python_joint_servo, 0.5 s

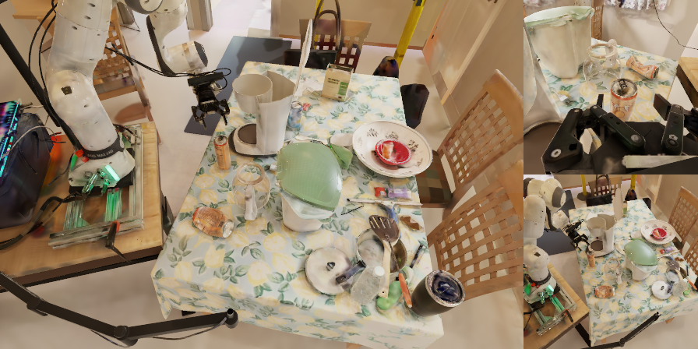R joints 17 32 24 -129 -60 93 -11, 385 81 177, 12 -90 -41, -99 -14 1, 79. Camera 343 -814 932, 16 62 -77, 97 -24 1
arm.servo_j([0.295, 0.556, 0.413, -2.256, -1.050, 1.617, -0.194])
arm.gripper.move(0.079)

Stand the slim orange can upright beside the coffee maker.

finish()
